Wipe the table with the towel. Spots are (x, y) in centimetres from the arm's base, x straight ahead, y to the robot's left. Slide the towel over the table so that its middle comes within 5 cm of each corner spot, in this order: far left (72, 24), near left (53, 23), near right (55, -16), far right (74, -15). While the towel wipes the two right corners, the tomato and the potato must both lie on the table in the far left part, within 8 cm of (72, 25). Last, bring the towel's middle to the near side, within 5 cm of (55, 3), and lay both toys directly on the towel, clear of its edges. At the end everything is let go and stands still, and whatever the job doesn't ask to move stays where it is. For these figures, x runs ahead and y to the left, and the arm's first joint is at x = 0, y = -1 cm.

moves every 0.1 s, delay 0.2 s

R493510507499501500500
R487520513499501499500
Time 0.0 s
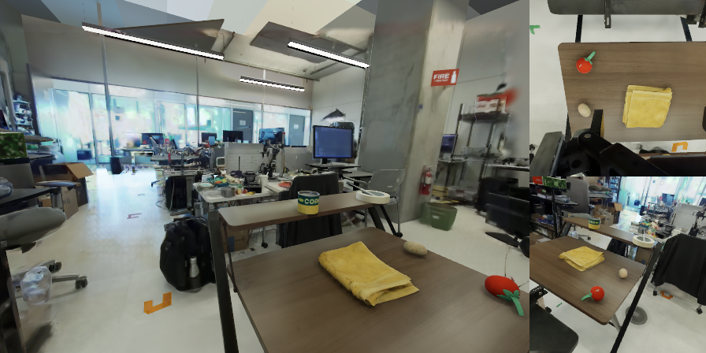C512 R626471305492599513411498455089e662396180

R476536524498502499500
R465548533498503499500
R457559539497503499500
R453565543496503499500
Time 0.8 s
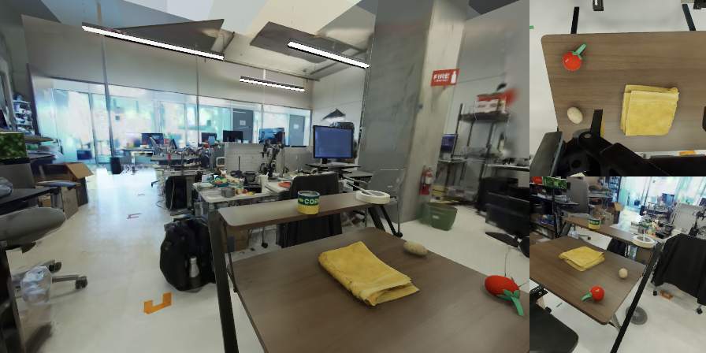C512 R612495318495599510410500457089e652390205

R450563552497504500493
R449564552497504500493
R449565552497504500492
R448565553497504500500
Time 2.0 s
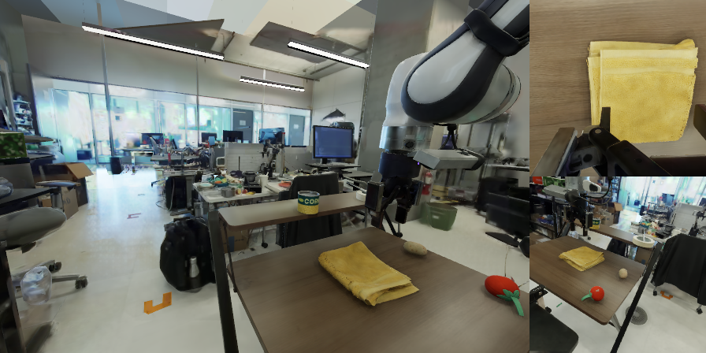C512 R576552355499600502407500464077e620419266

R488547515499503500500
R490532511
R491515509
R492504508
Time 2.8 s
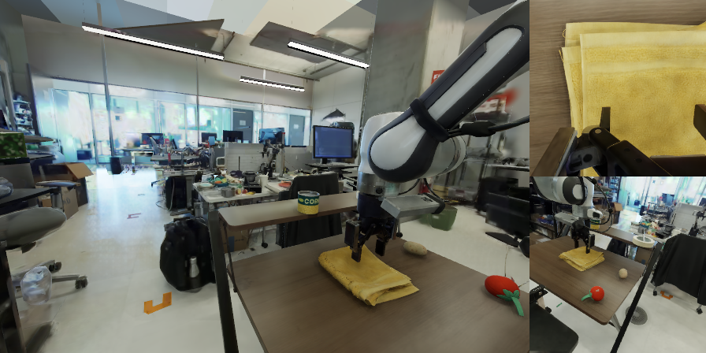C512 R571575361501600499406501465077e613438276

R496500501
R498500501
hold
hold
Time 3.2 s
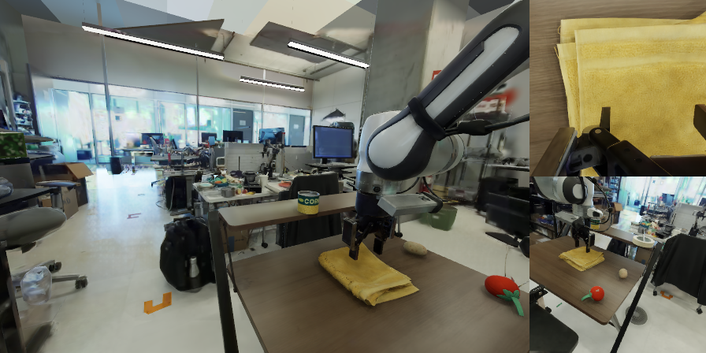C512 R570574362500600500406500467077e613439276

hold
hold
hold
hold
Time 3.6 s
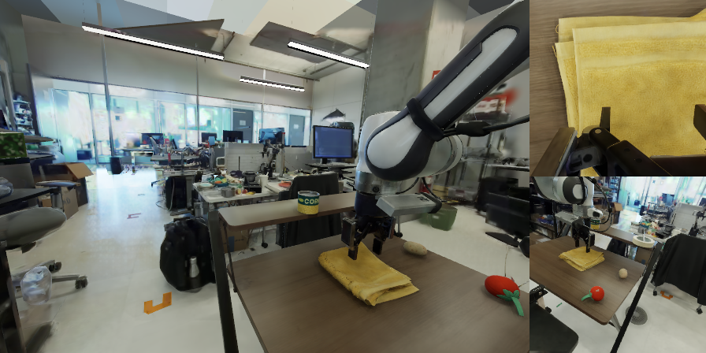C512 R570574362500600500405500468077e613439276

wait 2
R500506498
R501514498500499500500
R501522498
R500527499500498500500
R499526502
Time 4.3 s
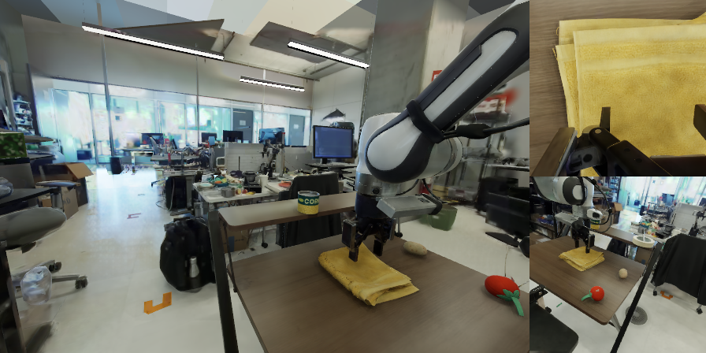C512 R570576361501600499405500467077e613440277

R498523505502497501500
R497516506502497502500
R497511506502497502500
R491508505502497502500
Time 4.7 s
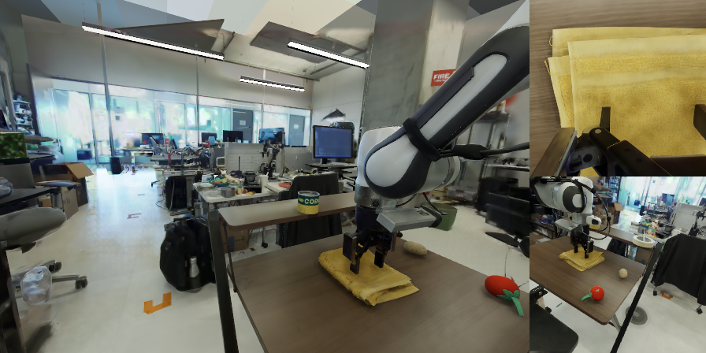C512 R571583360502600497405501467077e612444278

R485509502502496502500
R472510499502496502500
R461511496502496501500
R452512493501496501500
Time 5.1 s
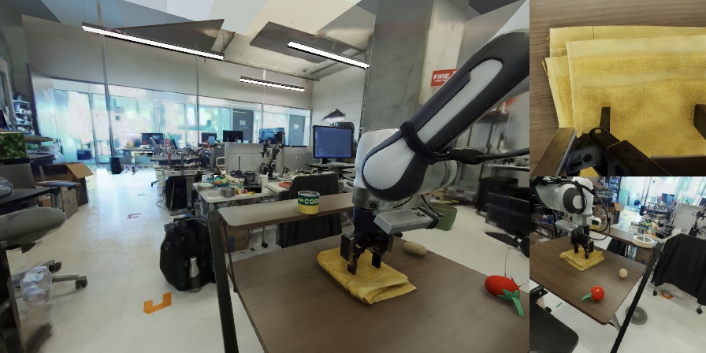C512 R569583361501600498406501467077e611446278

R448513491
R456514492
R457515493
R458515494
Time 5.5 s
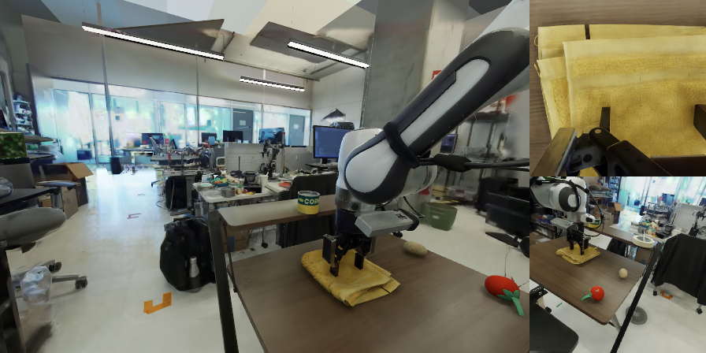C512 R556584359501600500407500463077e606449276

R462516495500499500500
R459516494
R457516494
R461516495
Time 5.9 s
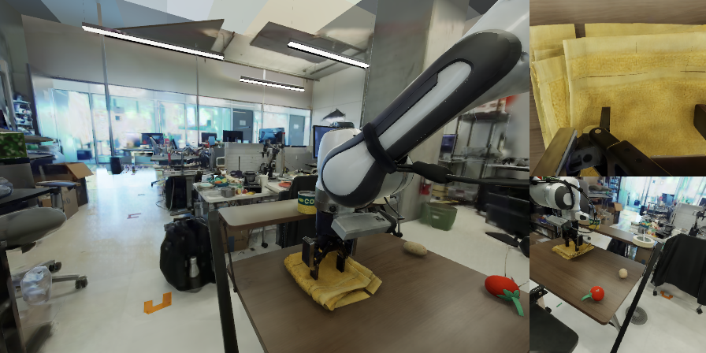C512 R544584357501600500407500462077e601455275

R458516495
R457516495
R467517497
R472518496
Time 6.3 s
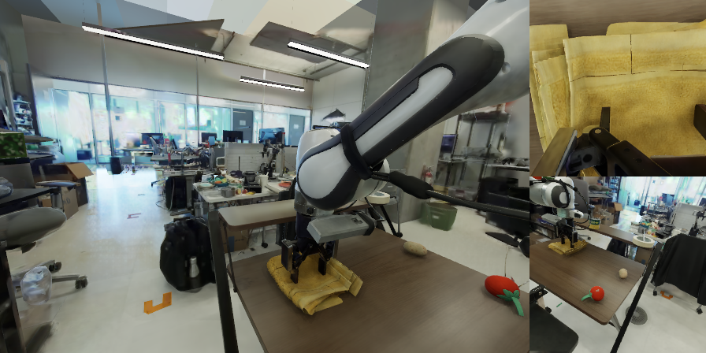C512 R531585354501600499408500462077e596461273

R476518495
R484518489
R489519484
R501518475
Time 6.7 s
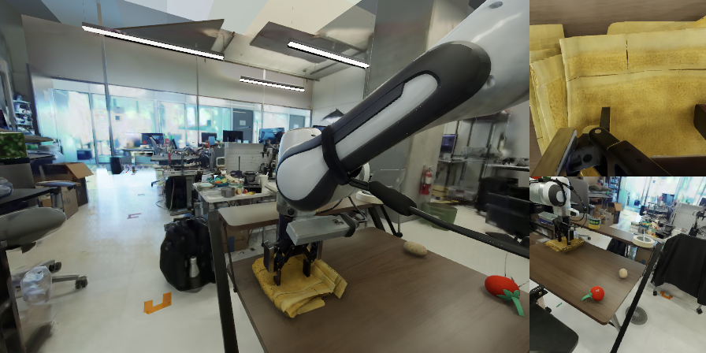C512 R522585352501600499408500461077e593468271

R510518467
R521518457
R530516447
R533516444498500498500
